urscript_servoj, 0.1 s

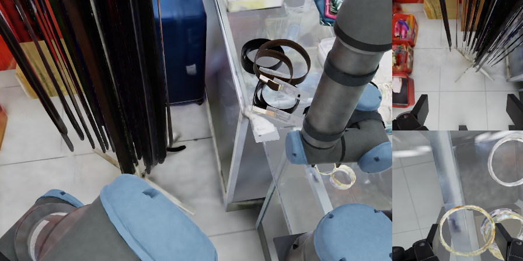R joints -95 -125 -147 2 90 4, 310 -466 59, -1 0 -100, -17 -98 0, 65. L joints -44 -55 -112 -84 70 41, 377 370 608, 47 -2 -88, 0 -100 2, 88. Camera -152 -15 1032, 54 -9 -83, -16 -99 0
servoj([-1.6667, -2.1871, -2.5738, 0.0427, 1.5715, 0.0658]) # right
rq_move(65) # right
servoj([-0.7706, -0.9522, -1.9474, -1.4716, 1.2174, 0.7195]) # left
rq_move(0) # left

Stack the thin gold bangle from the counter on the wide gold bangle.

servoj([-1.8108, -2.1699, -2.5738, 0.0270, 1.5708, -0.0785]) # right
rq_move(92) # right
